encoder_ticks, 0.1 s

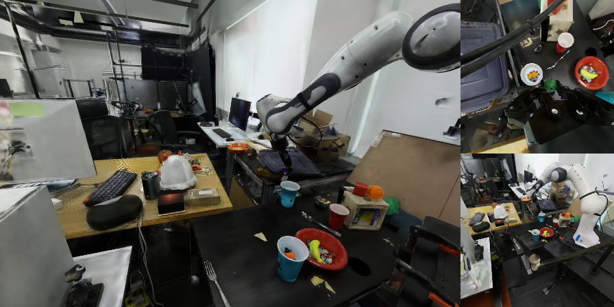R joints -2 50 -1 -80 -22 113 -42, 652 -116 243, -27 -35 -90, -77 64 -2, 33. Camera 247 601 602, 70 -61 -36, -65 -76 4
2025,2616,2033,1133,1794,3336,1575,33

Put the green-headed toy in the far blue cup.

2010,2745,1994,1309,1763,3241,1505,0
